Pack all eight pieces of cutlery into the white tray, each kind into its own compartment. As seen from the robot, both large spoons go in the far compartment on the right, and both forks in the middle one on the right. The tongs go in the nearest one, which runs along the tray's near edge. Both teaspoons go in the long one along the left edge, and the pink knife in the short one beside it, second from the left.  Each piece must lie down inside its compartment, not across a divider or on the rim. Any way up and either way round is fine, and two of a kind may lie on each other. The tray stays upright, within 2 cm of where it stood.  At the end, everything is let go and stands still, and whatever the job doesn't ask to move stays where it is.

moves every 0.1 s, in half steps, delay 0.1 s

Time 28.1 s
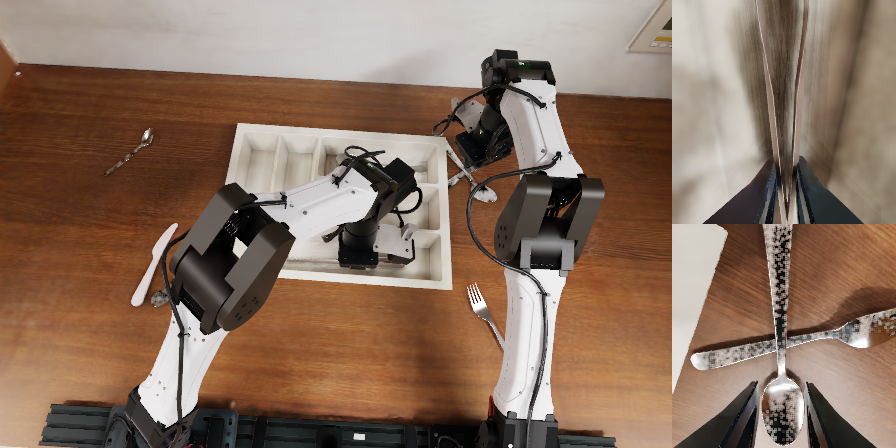C563 R572690381504600505590494544030 L512700331499600493497493400013

R500460504509496507500 L504486518512506499490
R500460504509498507500 L504486518512506499490
R500464504508498505500 L504486518514506499490
R500474502506500503500 L504486518512506499490
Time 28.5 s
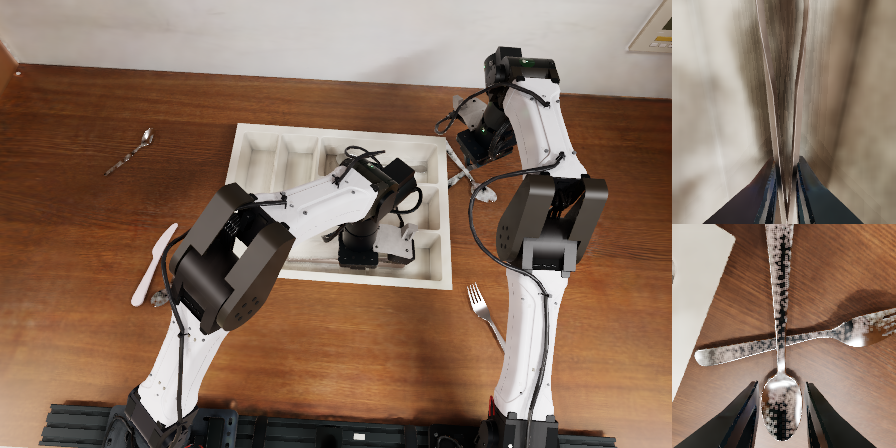C563 R572687381503600507589494545030 L512700331499600493497493400013

R498492500 L504486518512506499490
R498506498 L504486518512506499490
R500512498 L504486518512504499490
R500510500 L503486516510504499490
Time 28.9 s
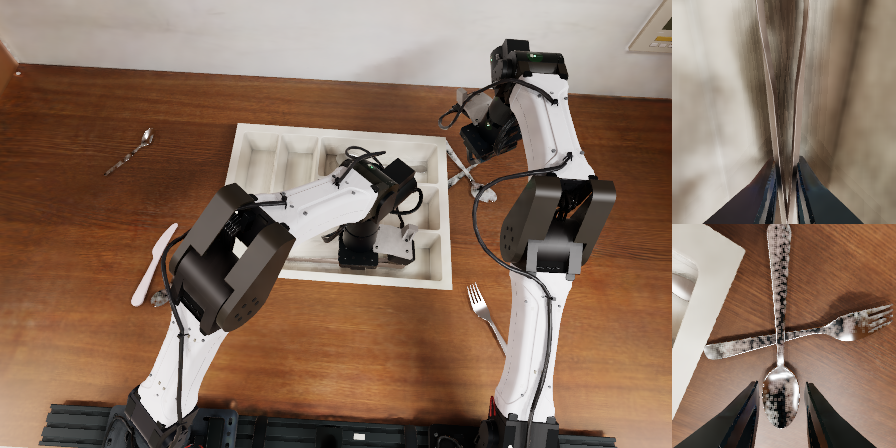C563 R572684381501600510589494545030 L512700331499600494496494400013

R502508500 L503486516510504499490
R502506500 L505486516510502497490
R502506500 L505486516510502497490
R500504500 L503486514508502499490
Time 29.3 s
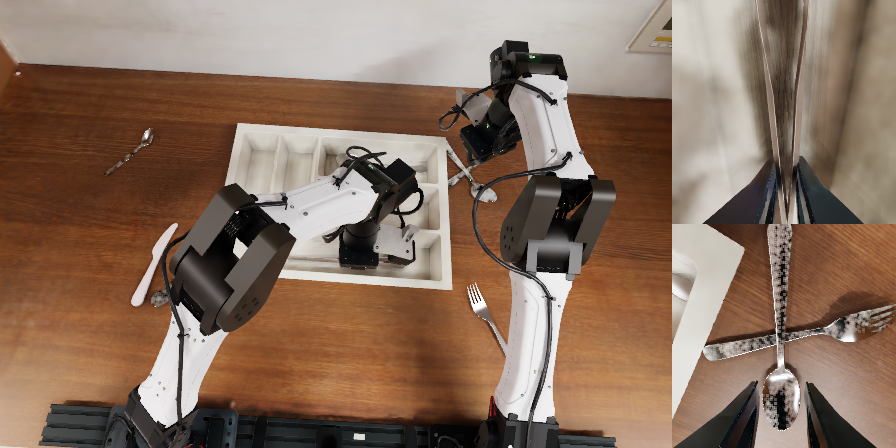C563 R572684381501600510589494545030 L513700331499600495495495400013

R500504500 L501486508
R502504500 L501488508
L501488508
R502504500 L501488508
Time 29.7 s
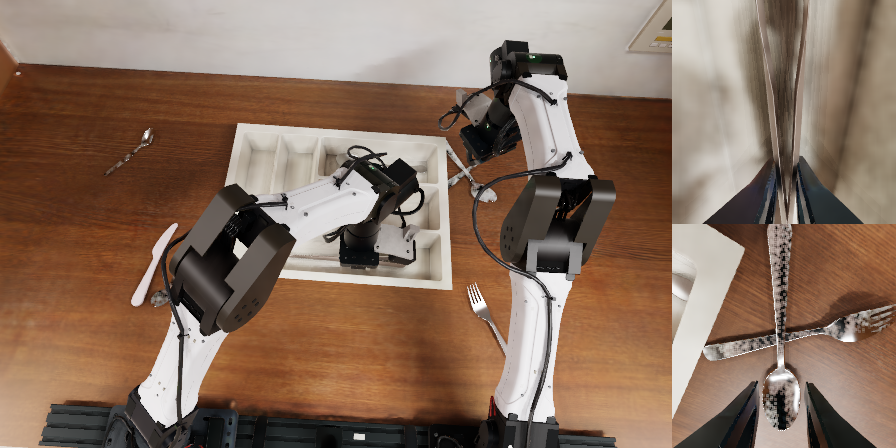C563 R572684381501600510589494545030 L513700332499600496494496400013

L501488508
L501488508
L502488504
L506488501
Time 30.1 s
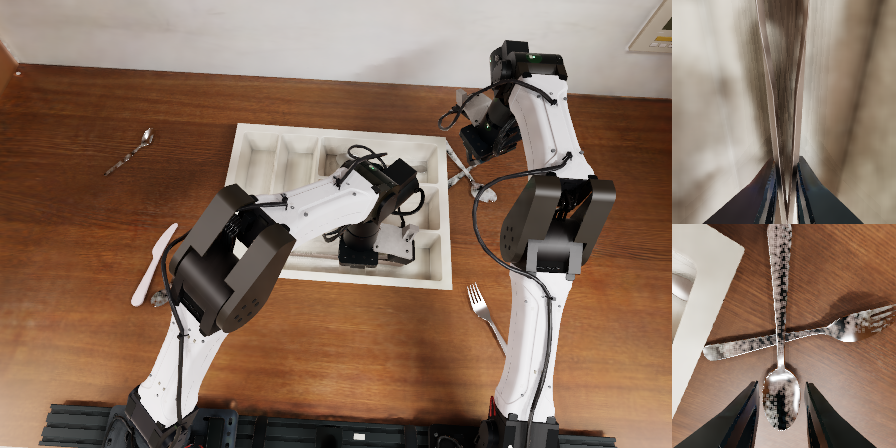C563 R572684381501600510589494545030 L512700332498600498494498400013

L506490501
L506492501
L504496500
L504496500
